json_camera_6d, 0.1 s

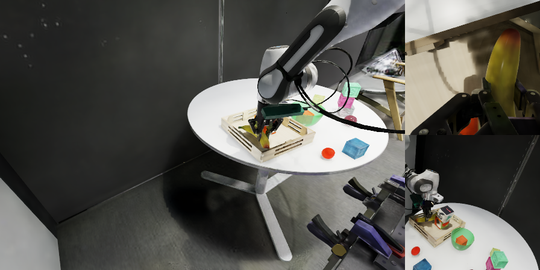R 249 10 800, 5 82 57, -99 12 -9, 31. Camera 525, -4 -82 -57
{"arm": {"position": [0.249, 0.010, 0.800], "rotation": [0.143, 0.556, -0.819, -0.988, 0.123, -0.089], "gripper": 0.031}}

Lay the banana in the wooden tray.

{"arm": {"position": [0.243, 0.018, 0.818], "rotation": [0.143, 0.566, -0.812, -0.989, 0.114, -0.095], "gripper": 0.000}}
